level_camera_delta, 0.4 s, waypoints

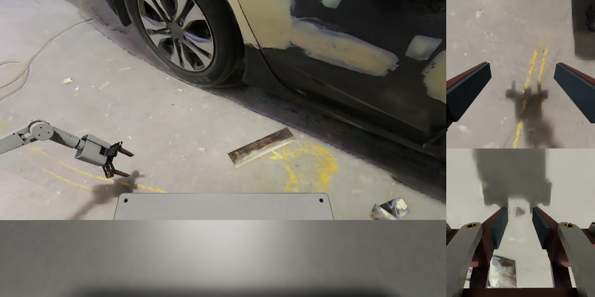R 801 927 26, -1 100 0, -66 -1 -75, 34. L -366 767 339, 50 87 1, 0 1 -100, 78. Base. Camera 958, 0 88 48, 100 0 0

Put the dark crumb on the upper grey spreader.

R500517500500500500502 L500500500500500500500 B500500500
